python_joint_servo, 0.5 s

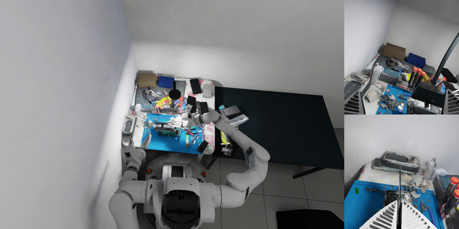R joints -22 -49 -66 -97 35 -12 44, 514 71 161, 10 84 -53, 99 -3 14, 3. L joints 141 -16 -9 -168 -18 32 -11, 360 249 250, 94 -3 -35, 9 -94 32, 119. Camera -100 38 1399, 48 2 -87, 5 -100 1
right.servo_j([-0.388, -0.861, -1.149, -1.689, 0.606, -0.202, 0.771])
right.gripper.move(0.003)
left.servo_j([2.460, -0.286, -0.162, -2.939, -0.312, 0.552, -0.193])
left.gripper.move(0.119)

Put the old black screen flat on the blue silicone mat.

right.servo_j([-0.551, -1.101, -1.155, -2.104, 0.440, -0.168, 0.466])
right.gripper.move(0.000)
